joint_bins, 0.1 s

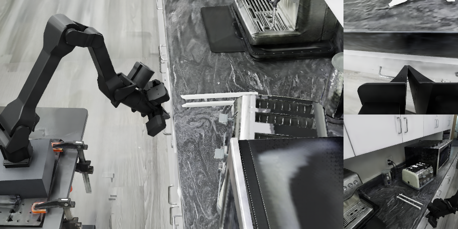R joints 35 131 52 32 13 24, 398 234 -67, 67 20 -71, 15 -98 -13, 0. Camera 355 -771 864, 4 74 -68, 100 -6 0

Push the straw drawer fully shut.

127 129 129 128 127 128 3
